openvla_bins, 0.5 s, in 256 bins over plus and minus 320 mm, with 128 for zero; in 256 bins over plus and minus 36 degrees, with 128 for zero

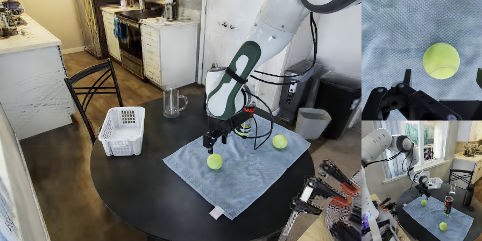R 154 118 983, 7 86 50, -71 39 -58, 88. Camera 744, 1 -84 -55

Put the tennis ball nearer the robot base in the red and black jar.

128 129 128 128 128 128 255
